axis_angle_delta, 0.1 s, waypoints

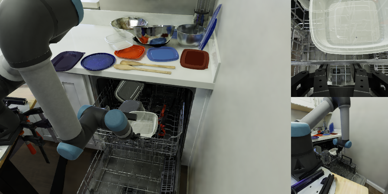R 513 50 -240, 11 40 -91, 96 -27 0, 36. Camera 564 -537 521, 4 76 -65, 100 -6 -1

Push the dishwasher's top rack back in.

position: 0.7 3.0 -0.1; rotation: -0.53 0.52 0.67 0.8; gripper: 3.6
